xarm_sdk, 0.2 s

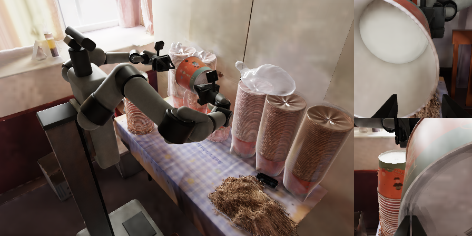R 409 -131 474, 1 100 -1, 100 -1 0, 1. L 422 80 488, 1 -100 0, -100 -1 0, 32. Camera -225 -815 991, 49 64 -59, 79 -61 0
right.set_servo_cartesian([408.7, -130.8, 474.4, -141.5, -89.6, 51.0])
right.set_gripper_position(13)
left.set_servo_cartesian([422.4, 80.2, 487.7, 55.7, -89.9, 34.9])
left.set_gripper_position(302)

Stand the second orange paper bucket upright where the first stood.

right.set_servo_cartesian([408.6, -130.7, 474.2, -139.2, -89.6, 48.7])
right.set_gripper_position(2)
left.set_servo_cartesian([406.6, 52.9, 477.5, 90.0, -89.6, 1.0])
left.set_gripper_position(304)
